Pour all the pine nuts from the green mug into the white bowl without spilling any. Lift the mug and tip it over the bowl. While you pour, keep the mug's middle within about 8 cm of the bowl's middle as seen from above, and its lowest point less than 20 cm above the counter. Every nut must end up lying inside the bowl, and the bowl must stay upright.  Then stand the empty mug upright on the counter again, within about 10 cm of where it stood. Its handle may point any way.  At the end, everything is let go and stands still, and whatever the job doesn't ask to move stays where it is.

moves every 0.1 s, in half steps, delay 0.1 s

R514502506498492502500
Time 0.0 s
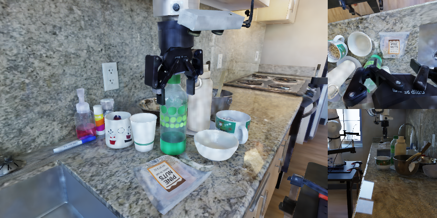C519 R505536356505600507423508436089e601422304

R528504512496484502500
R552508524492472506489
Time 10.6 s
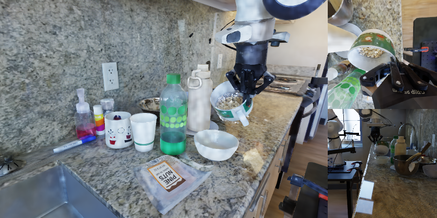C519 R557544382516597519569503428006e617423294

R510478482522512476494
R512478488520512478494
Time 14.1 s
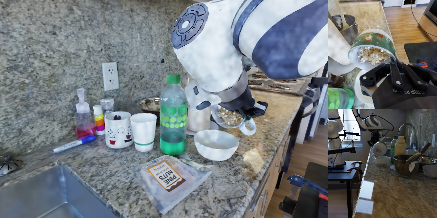C519 R556551376560556557568502426006e591424310

R490516492522504472494
R492508488518502474494
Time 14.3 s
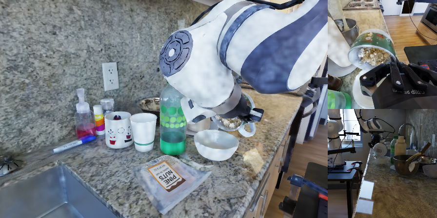C519 R556553376564549559567501426006e585426317

R494502488518502476494
R496500486518502476494
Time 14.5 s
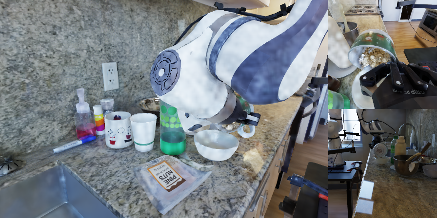C519 R555554376567543561567501426006e580429321

R496498486518502478494
R498500484516502478494
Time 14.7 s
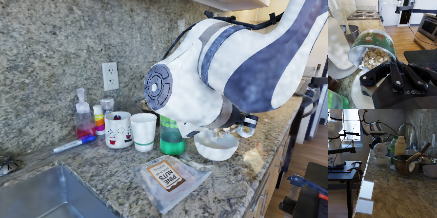C519 R554554376569537562567501426006e576431323

R498500484516502478494
R500500484516502476494
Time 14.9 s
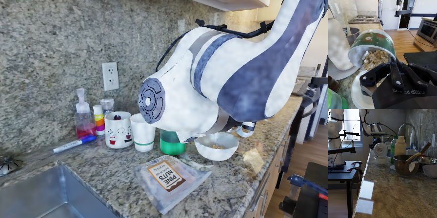C519 R553554375570532564567501426006e573433326

R498498484516502476494
R498498484516502476494
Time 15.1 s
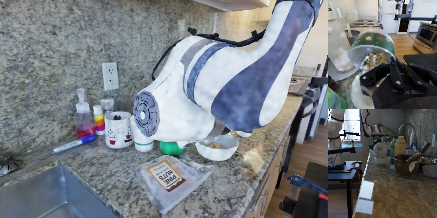C519 R553554375572526565567500426006e569436327

R496494482516502476494
R496492482516502476494
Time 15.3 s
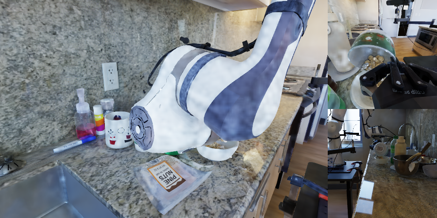C519 R552554374573520565567500426006e565439329

R496488480518502474494
R496486480518502474494
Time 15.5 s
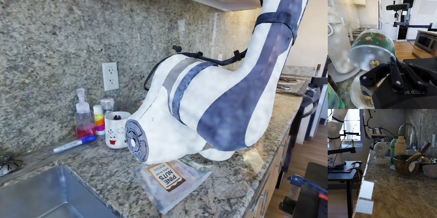C519 R551553374574514566567500426006e562442330

R494488478520502472494
R494490478520502472494
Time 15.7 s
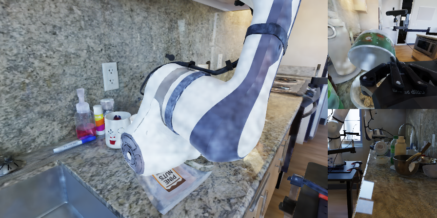C519 R550552373574507566567499425006e558445330

R498494482514502478494
R502498484508502484494
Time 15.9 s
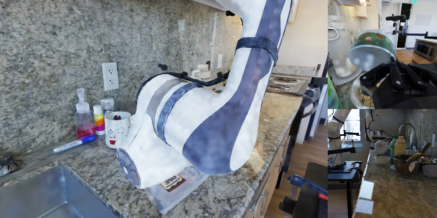C519 R549551372574500567567499426006e555448330

R508498488504502490494
R510492490502502492494
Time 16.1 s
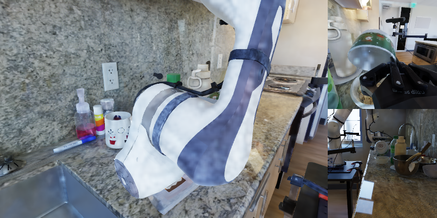C519 R548552372574499567567499426006e553450331

R512490490502502494494
R512488490502502494494
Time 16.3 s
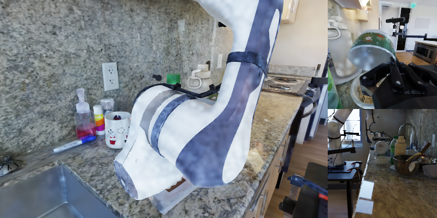C519 R548552372575498567567499425006e553450331

R512492490502502494494
R510496490
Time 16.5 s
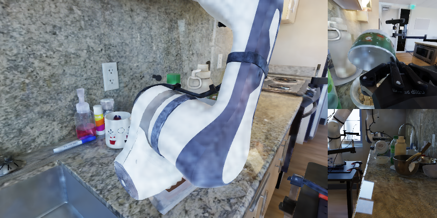C519 R549551372575497567567499425006e553450331

R510500490
R510500492
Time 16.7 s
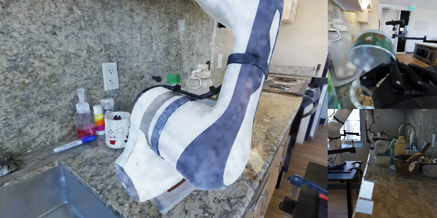C519 R549551372574496567567498426006e552451331

R508500494
R506498496
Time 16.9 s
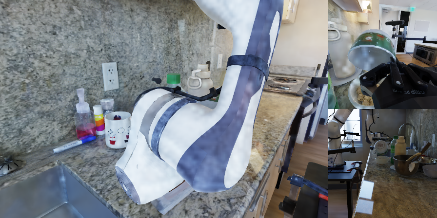C519 R549551371575495566566498425006e552451331

R504498498
R504498498
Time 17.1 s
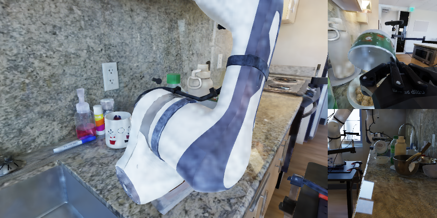C519 R549551371575495566566497425006e552451331

hold
hold
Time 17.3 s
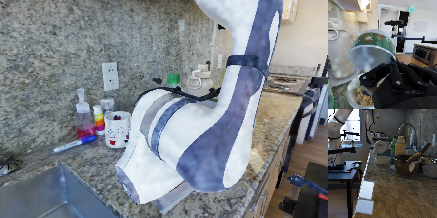C519 R550551371575495566566497425006e552450330

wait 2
R504490504494498508494
R508482508488498514494
R516478514478498526494
R522476520470500536494
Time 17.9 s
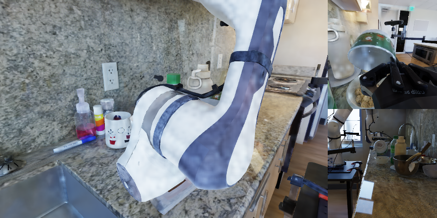C519 R550550371575499566566499425006e555447330

R526470522464500542494
R528462524462498544494
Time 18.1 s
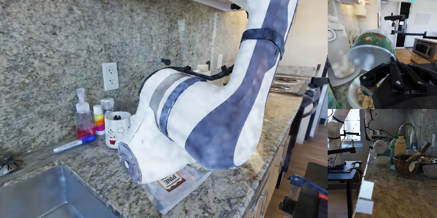C519 R552549372576511564565499424006e562441328

R526464520460496546494
R522466516462494546494
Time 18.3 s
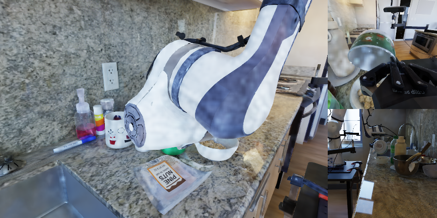C519 R553548374575526562564499423006e571434324

R518472512462492548494
R512478510462490548494
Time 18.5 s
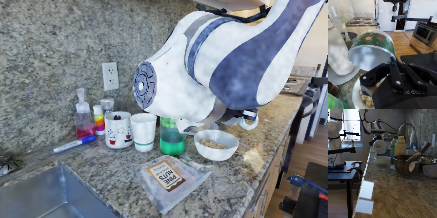C519 R555546375571540558563500423006e581428317

R508480508464490548494
R504478508464490548494
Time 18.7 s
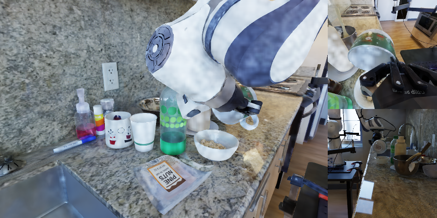C519 R556546375566553554563500422006e590424310

R500474508466490548494
R494472508466490548494
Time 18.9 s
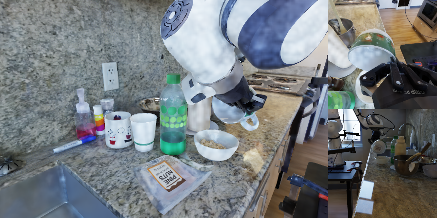C519 R557545374559565548563500422006e598422304

R494462510466490548494
R492456512468490548494
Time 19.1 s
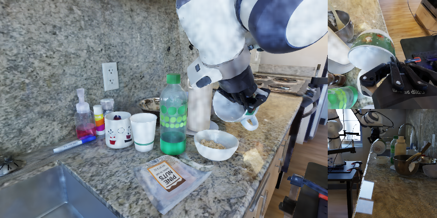C519 R557544374552575541562500422006e605422298

R502454530468488550494
R510456546470488550494
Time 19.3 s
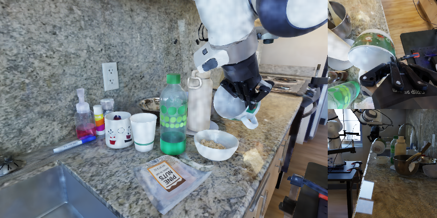C519 R557542375543584533562499421006e612422294

R520466560472488550494
R526476570472490550494
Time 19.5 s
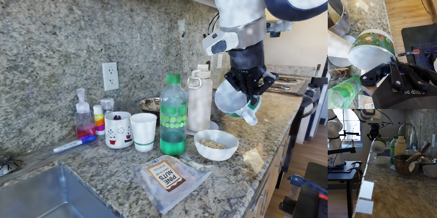C519 R560540377532592524562499422006e618423291

R528490576472492550494
R530500580474492550494
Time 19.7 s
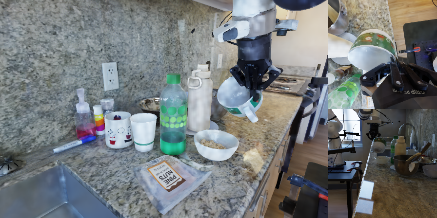C519 R563539381520597515562499422006e622424291

R528512582474492550494
R526518584476492548494
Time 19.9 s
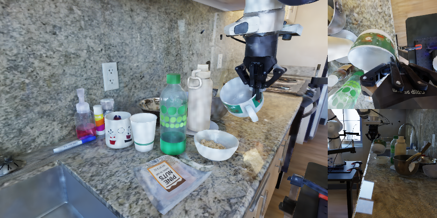C519 R566541384508600506562500422006e624424293

R522530584476494546494
R519538588476494544494
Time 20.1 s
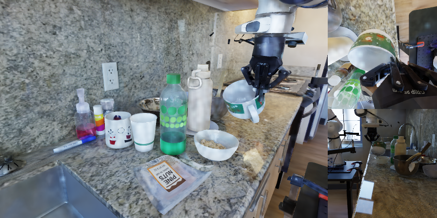C519 R569543386494600497562501422006e626424296

R515548588478496542494
R515556588478496538494
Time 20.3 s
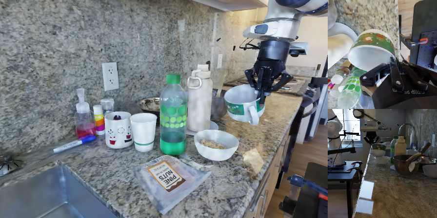C519 R570546388480597488562502421006e625423302

R514564582480496534494
R516568574480494530494
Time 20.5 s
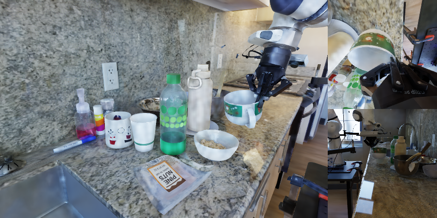C519 R570551391468593481560504420006e621423309

R514550566490494518494
R514550560496492508494
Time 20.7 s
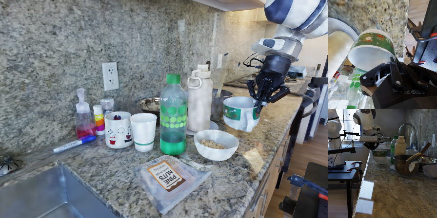C519 R570556392461588475560504420006e615423316

R510546552502492502494
R506544542502492502494
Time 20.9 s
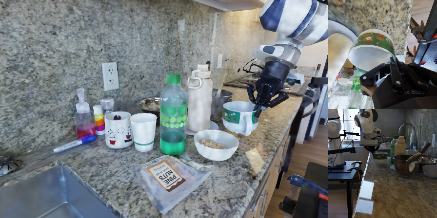C519 R570559393459587473560504420006e609424321

R510536538504494500494
R512532538504494500494
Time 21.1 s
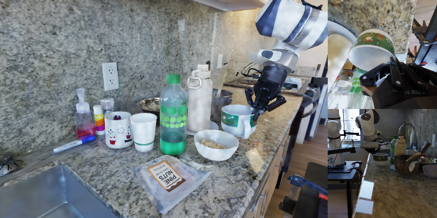C519 R570562394459587472561503420006e606424324

R512526538506496498494
R510522536506496498494
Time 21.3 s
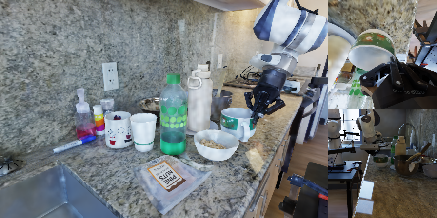C519 R570564394458586472561503420006e603425326

R510520534506496498494
R510520534508494498494
